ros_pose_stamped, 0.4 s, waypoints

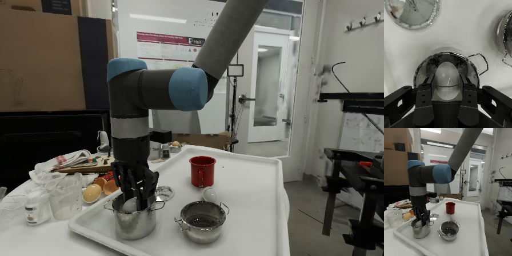R 563 174 69, 0 0 -100, -98 21 0, 36. Camera 296 481 309, 38 -91 -18, -92 -39 0
pose: {position: {x: 0.5633, y: 0.1739, z: 0.0689}, orientation: {x: 0.630, y: -0.777, z: 0.001, w: 0.000}}
gripper: {position: 0.0365}

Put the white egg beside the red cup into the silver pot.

pose: {position: {x: 0.5633, y: 0.1739, z: 0.0688}, orientation: {x: 0.630, y: -0.777, z: 0.001, w: 0.001}}
gripper: {position: 0.0515}
